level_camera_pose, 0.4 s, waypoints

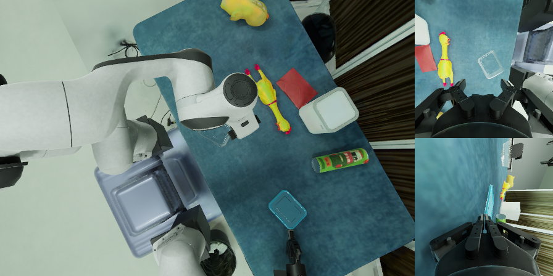R 345 1011 -343, 2 41 91, 1 -91 41, 3. L 62 784 123, 0 100 0, -85 0 -53, 85. Camera 1044, 0 100 6, 100 0 0
R586753164502541591501409541003 L515696281500600500415500447085

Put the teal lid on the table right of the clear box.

R587753164502541591501409541025
